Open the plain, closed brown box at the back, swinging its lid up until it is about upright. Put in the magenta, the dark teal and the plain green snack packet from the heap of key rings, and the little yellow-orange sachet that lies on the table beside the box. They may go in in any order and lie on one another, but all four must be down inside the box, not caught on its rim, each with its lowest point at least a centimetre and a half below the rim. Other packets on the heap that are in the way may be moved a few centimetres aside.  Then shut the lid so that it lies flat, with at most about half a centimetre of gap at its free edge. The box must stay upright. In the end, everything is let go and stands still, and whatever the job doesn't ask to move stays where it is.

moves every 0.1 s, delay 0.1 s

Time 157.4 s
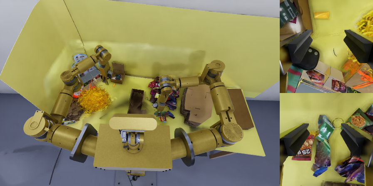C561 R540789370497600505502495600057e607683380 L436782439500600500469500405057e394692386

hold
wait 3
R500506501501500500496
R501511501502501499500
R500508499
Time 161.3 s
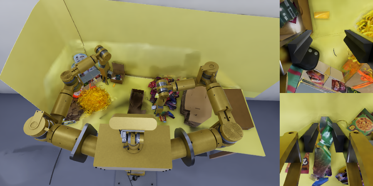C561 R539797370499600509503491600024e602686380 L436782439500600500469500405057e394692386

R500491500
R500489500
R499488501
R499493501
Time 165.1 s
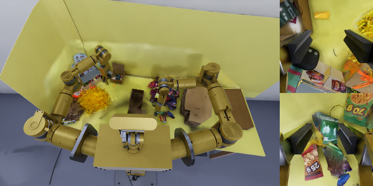C561 R542799371500600501551499586046e606690380 L436782439500600500469500405057e394692386

hold
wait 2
R501501500500500500494
R501501501500500500494
R501500501500500500492
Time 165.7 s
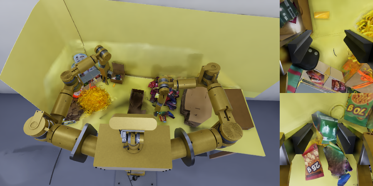C561 R542799370500600501551499586043e606690380 L436782439500600500469500405057e394692386

R502499501500500500494
hold
hold
hold
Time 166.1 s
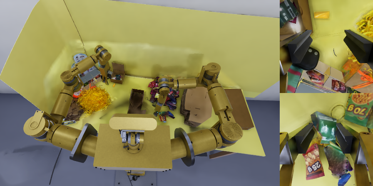C561 R542799370500600501551500586039e606690380 L436782439500600500469500405057e394692386

R500500501501500500507
R500500500500500500504
hold
R500499501
R500498500
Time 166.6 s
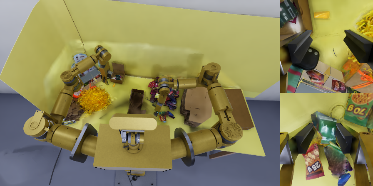C561 R542799370500600501551500586039e606690380 L436782439500600500469500405057e394692386

hold
R500498500
R500497500
R500498500
R499495500
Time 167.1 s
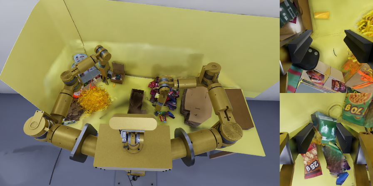C561 R542798371500600501551499586039e606689380 L436782439500600500469500405057e394692386

R499491499
R498489499
R498488500
R499493500
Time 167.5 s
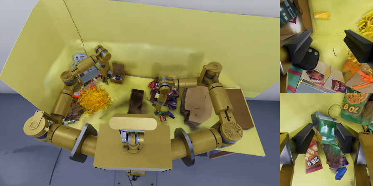C561 R543795371501600501551499586039e606688380 L436782439500600500469500405057e394692386

R499498500
hold
hold
R500493500
R500488499
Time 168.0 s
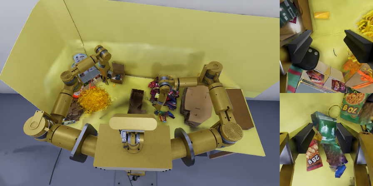C561 R542793371500600501551499586039e606686380 L436782439500600500469500405057e394692386

R500486500
R500486501
R500486501
R501486501
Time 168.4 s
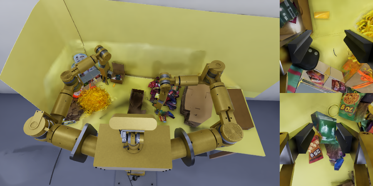C561 R543788371501600501551499586039e607683380 L436782439500600500469500405057e394692386

R501486501
R500486501
R499486501
R498486502
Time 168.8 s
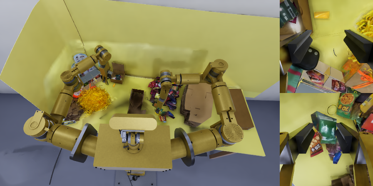C561 R543782371501600501551499586039e607679380 L436782439500600500469500405057e394692386

R497486503
R496486503
R495487503
R494487503
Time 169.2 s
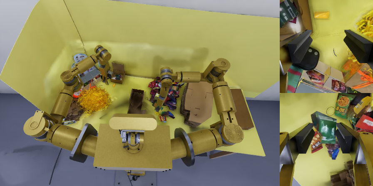C561 R542776372501600501551499586039e607676379 L436782439500600500469500405057e394692386

R494487503
R493488504
R493488504
R493488503
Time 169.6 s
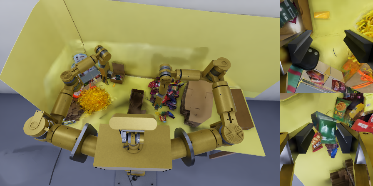C561 R540771373501600501551499586039e605674379 L436782439500600500469500405057e394692386

R496493502
R498498500
hold
hold
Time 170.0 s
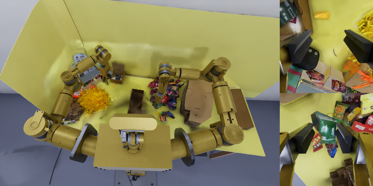C561 R539768374500600501551499586039e604673379 L436782439500600500469500405057e394692386

R494502503501500501500e498501500
R477505512502502505500e495505501
R456509524504505511500e492511501
R439511536506507515500e489517501
R427512547507507518500e485523501
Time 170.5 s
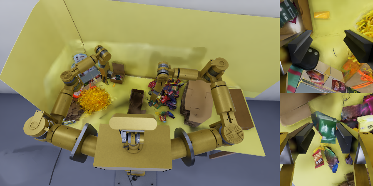C561 R525770383489599507556500583038e601676379 L436782439500600500469500405057e394692386

R421510555508508520500e483526500
R423508562510509520500e481529499
R428506566511508520500e480531497
R437504565512508518500e481532496
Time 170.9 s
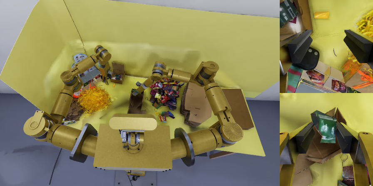C561 R492773411462589526565506576038e594686379 L436782439500600500469500405057e394692386

R448503563512507516500e481532494
R457504555512505515500e483530493
R467505547511504512500e485527492
R476507536510502509500e486524492
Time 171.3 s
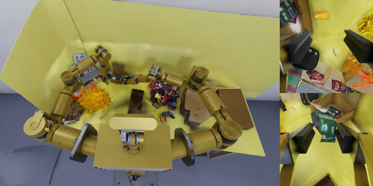C561 R470772439445569547570507571038e587698377 L436782439500600500469500405057e394692386

R482506526508502507500e489520492
R490507517506501504500e491515494
R493505508503500502500e495509496
R498503501e498504498
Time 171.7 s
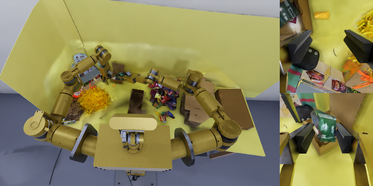C561 R464774451441558556571504571038e583706375 L436782439500600500469500405057e394692386

R499501499
hold
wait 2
R497504503500500501490
R494508506
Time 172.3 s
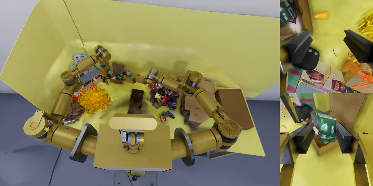C561 R463774451440557556571504571038e582707374 L436782439500600500469500405057e394692386

R493510506
R492509505
R493510505
R493510506
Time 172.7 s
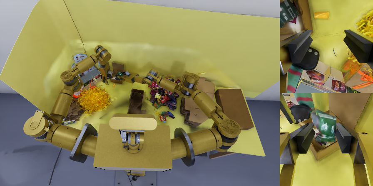C561 R461778454440557556571504571037e577709371 L436782439500600500469500405057e394692386

R493510506
R493511504
R493512503
R493512503
